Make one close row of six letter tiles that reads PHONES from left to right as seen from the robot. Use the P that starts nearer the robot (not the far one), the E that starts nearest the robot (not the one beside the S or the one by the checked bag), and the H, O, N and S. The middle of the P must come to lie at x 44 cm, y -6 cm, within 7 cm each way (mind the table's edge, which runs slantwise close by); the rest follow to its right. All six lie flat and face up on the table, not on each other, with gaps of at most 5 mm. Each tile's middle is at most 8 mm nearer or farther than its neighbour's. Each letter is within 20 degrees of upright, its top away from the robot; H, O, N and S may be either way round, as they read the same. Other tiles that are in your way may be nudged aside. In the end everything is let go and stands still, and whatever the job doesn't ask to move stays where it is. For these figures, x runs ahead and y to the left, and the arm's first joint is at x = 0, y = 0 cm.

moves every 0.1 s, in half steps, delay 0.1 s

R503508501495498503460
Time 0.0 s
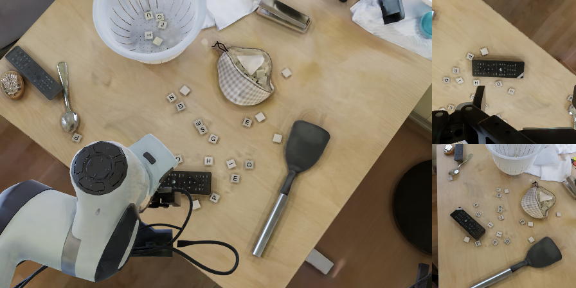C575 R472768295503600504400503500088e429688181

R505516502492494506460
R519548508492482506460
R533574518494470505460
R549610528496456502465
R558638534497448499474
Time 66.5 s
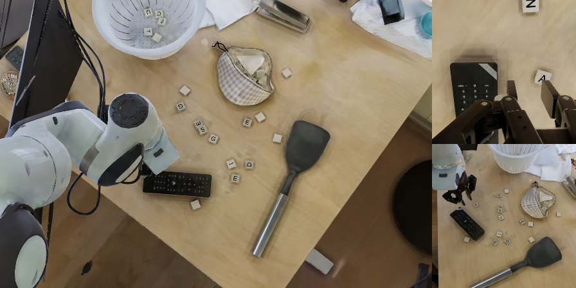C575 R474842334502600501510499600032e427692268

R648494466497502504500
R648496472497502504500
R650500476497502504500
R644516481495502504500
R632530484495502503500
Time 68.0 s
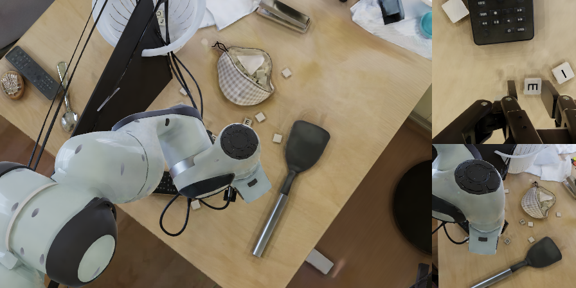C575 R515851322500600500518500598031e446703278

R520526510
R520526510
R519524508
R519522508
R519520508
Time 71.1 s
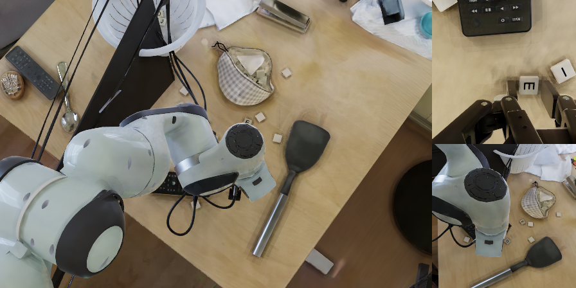C575 R517855323500600500516500599031e448706281

hold
R502502499
R502504499
R502504499500500500495
R502504499500500500495
R503504501
R503504501
R503504501
R503504501
R503504501
R503504501
R503504501
R504504500
R504504500500500500494
R504502500499500498494
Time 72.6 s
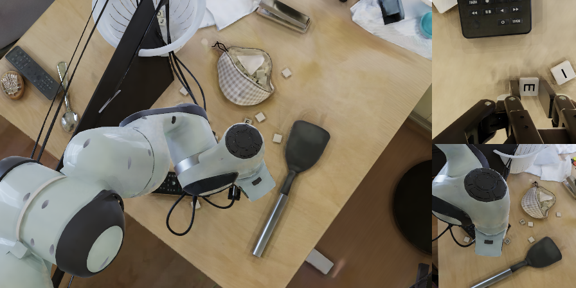C575 R517855323499600500516500599025e448706281

R504502500499500498495
R503502501
R503502501
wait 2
R504500503
R504500503
R504500503
R504500503499500498479
R504500503500500500479
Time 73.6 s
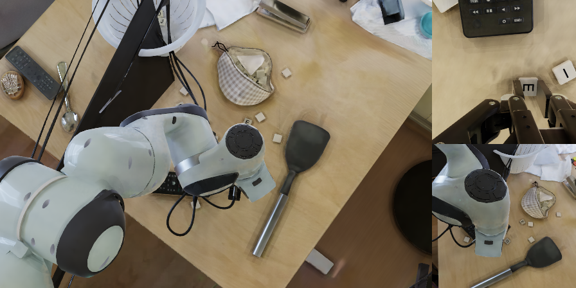C575 R517855323499600500516501599019e448706281

R503498501500500500482
R502498499500500500482
R502488499500500500482
R501480497
R499466498
R496454497
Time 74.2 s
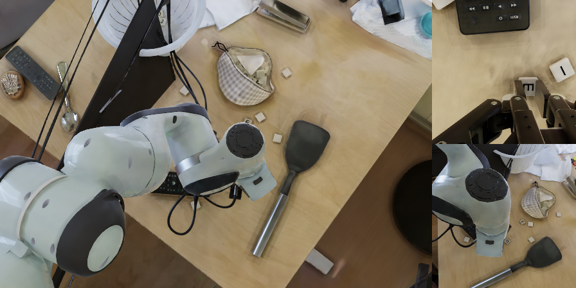C575 R519854324500600500516500599017e448706281

R492444497
R488438497
R473436495
R461438492499502507490
R426448497499498507490
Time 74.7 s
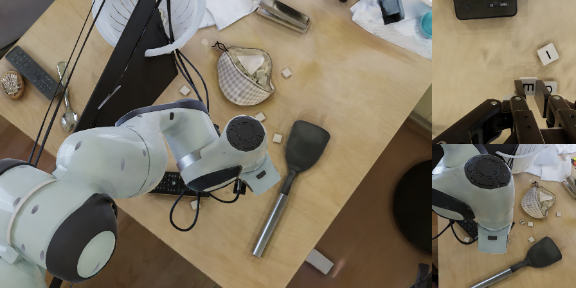C575 R521847326503600500515500599017e445703279

R394458501499496507490
R357470510499494507490
R334478514499492507490
R324482517500492504490
R324484517501492502490
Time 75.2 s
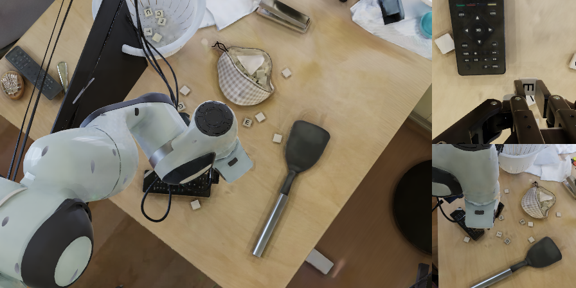C575 R502843331501600499511501599017e438698275

R326494516501492502490
R329504517502492504490
R347516513502492504490
R365522509501494502490
R396526505501496502490
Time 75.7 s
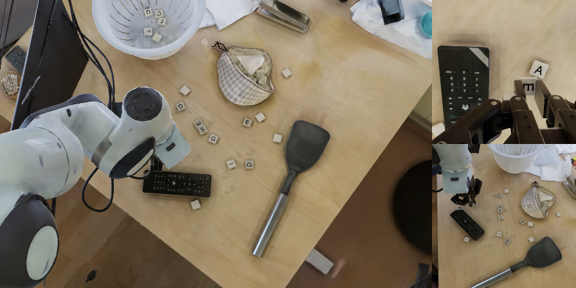C575 R470845338501600499503501600017e426696273

R419530503
R450532497
R471534494500502500490
R488528493
R495522494
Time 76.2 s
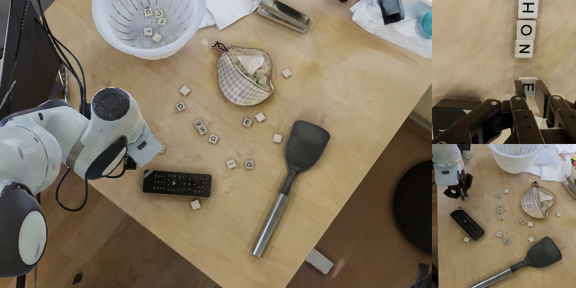C575 R457851340501600499500501600017e422698274

R498516496
R497512499
R498510501
R498508501
R498506501
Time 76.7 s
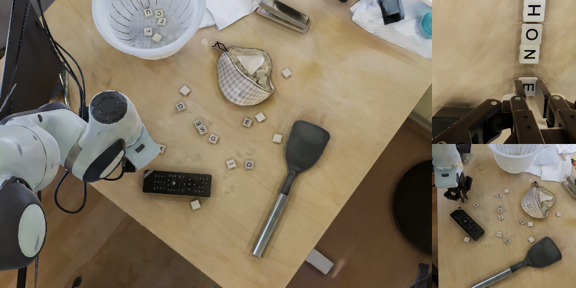C575 R457854339502600499501501600017e421699276

R500506500
R498504501
hold
hold
hold
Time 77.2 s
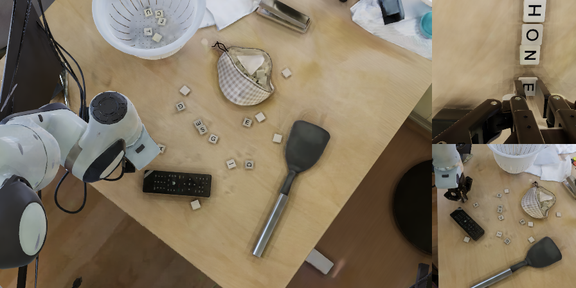C575 R457854339502600499502501600017e421700277

hold
hold
hold
hold
hold
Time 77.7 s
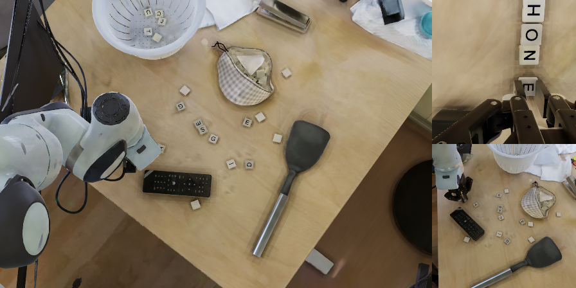C575 R457855339500600499502501600017e422700277

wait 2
R497498499
R494500501
R487500502
R483500501
R485498501
R487498500
R490498498
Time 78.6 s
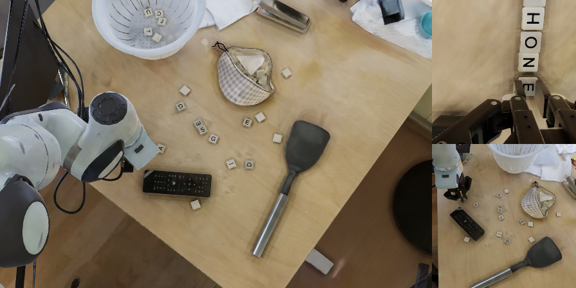C575 R455855339500600499501501600017e422700277

R490498498
R493498499
R493498499
R495496498
R495496498
R495496498
R498498496
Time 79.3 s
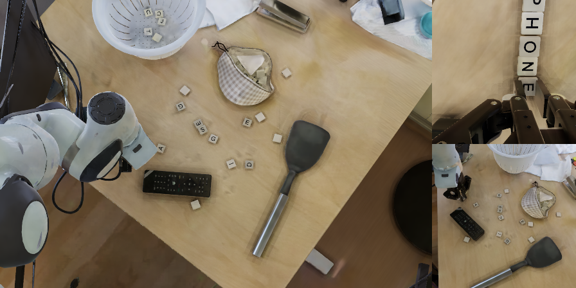C575 R454855340500600500501500600017e421700277

R500498496
R504498494
R504498494
R502500495
R500500496
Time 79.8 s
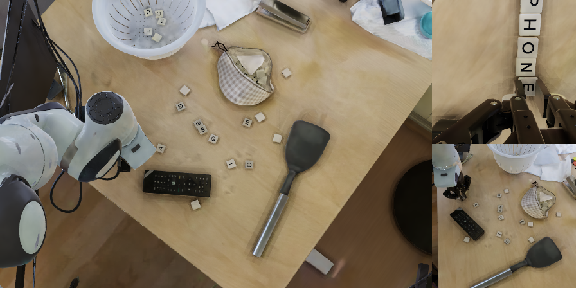C575 R454855340500600500502500600017e421700277

hold
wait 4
R500496500
R500492500
R500492500501498502514
R500492500501498502514
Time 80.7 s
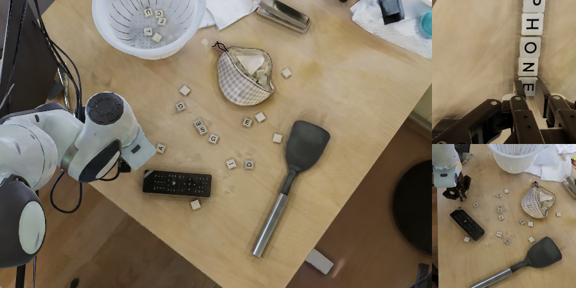C575 R454855339500600500502500600017e421699276

R499494498501498502514
R499494498500498500507
R501488497
R501480497
R501468497
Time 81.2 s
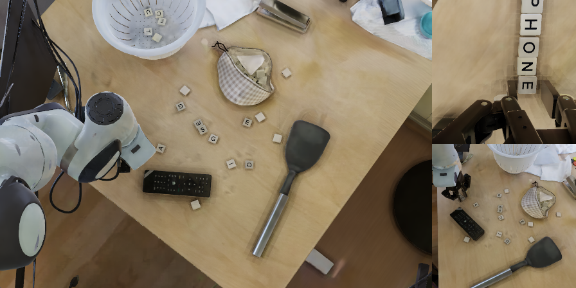C575 R454853340500600500501500600031e421698275

R498460496
R504460498
R509462500497496504500
R544474513495488504500
R575484524495480504500
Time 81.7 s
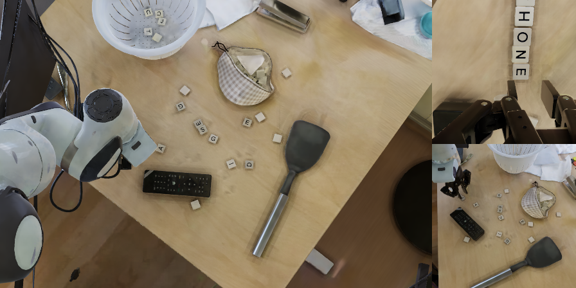C575 R456847340501600502500498600031e422696272

R617494542495468504500
R649500558495460503500
R668508569496454502500
R673518576494452501500
R654528573494454501500
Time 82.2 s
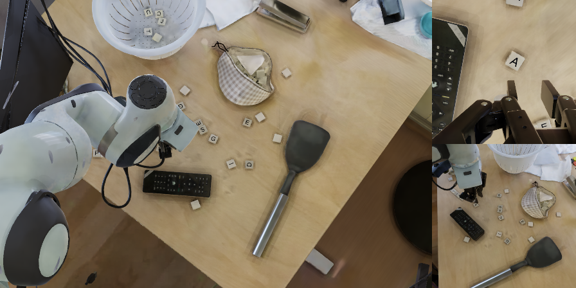C575 R478843347501600502481498598031e431697275

R638536572494456501500
R607550562495464503500
R583562554495470503500
R555566541493478503500
R535564532493484503500
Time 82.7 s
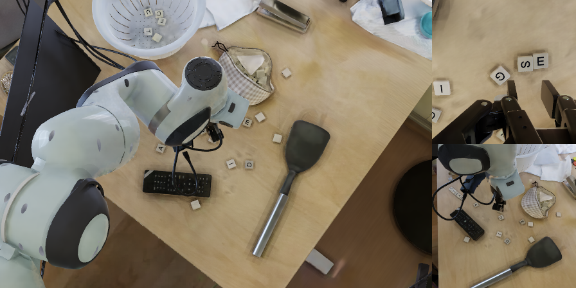C575 R503846356501600502460499592031e443707283

R518554525495488503500
R509546518495490504500
R505538515497492504500
R504532514497494504500
R505530511497496504500
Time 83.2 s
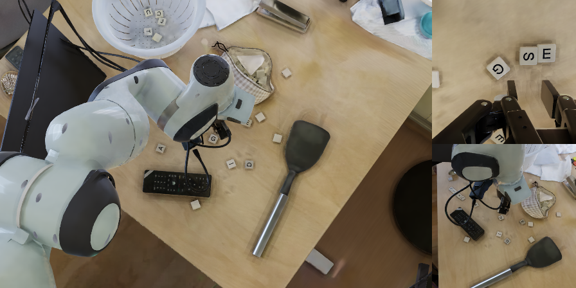C575 R504851357502600501457500590031e445712286

R505528511497496504500
R505528511497496504500
R505526511
R503526512
R502524510
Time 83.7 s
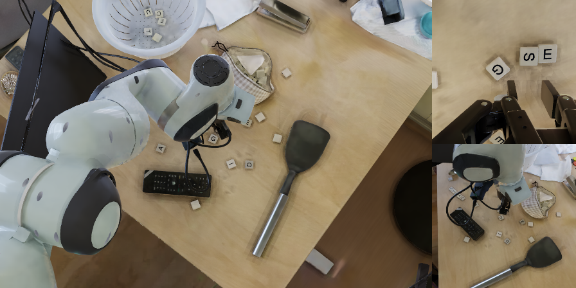C575 R504852357502600500457501590031e445713287

R502524510
R503522507
R504516505
R504508503
hold
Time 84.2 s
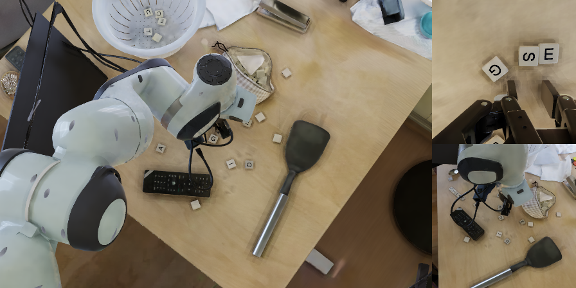C575 R505855358500600499456501590031e446715288

R500500500
R500500500
hold
hold
hold
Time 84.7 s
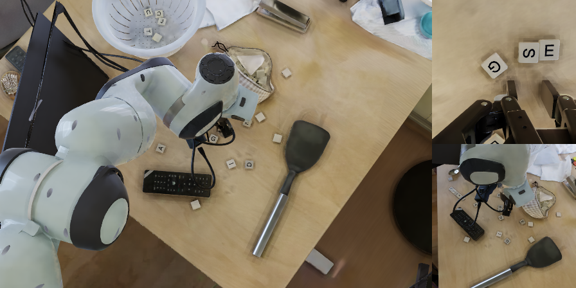C575 R506855359500600499455501590031e447716289

R496500497
R496500497
R496500497
R496500497
R496500497
R496500497
R496500497
R496500497
R496500497
R496500497
R494500496
R493500494
R487500491
R481500489
R476500487
R473500484
R470500483
R470500483
R472500482
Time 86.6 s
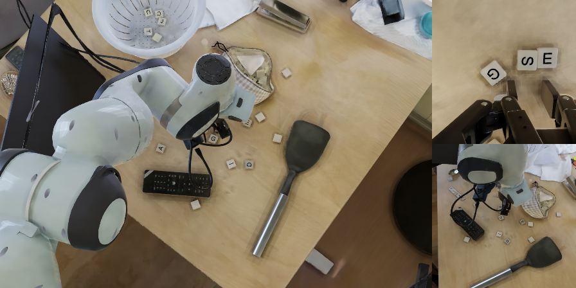C575 R503855358500600499455501589031e446715288

R472500482
R474500482
R474500482
R474500483
R477498484
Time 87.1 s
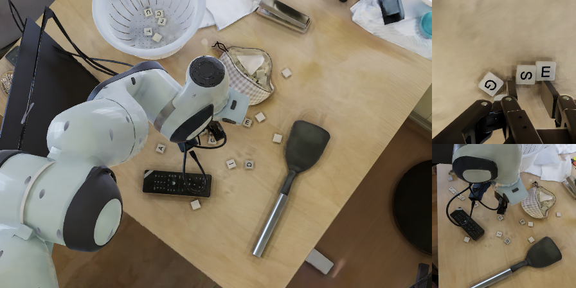C575 R500855357500600499454501589031e445714288

R483498488
R487498491
R489498492502506499500
R492498493502506499500
R492498493502506499500
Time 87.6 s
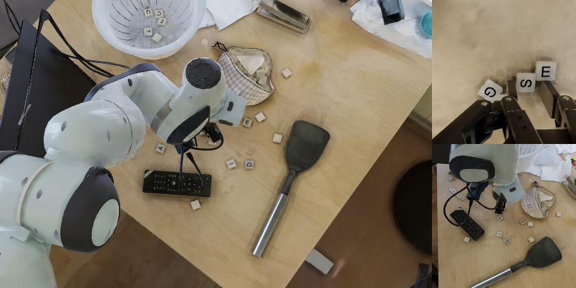C575 R499855356499600499454501589031e444713287

R492498493502506499500
R493498494
R496498495
R496498495
R496498497
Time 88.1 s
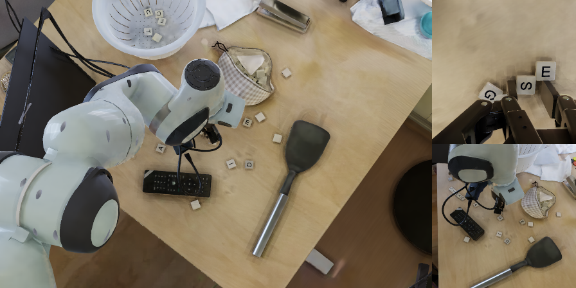C575 R498855355499600499455501589031e444712287

R498498496
hold
hold
hold
hold
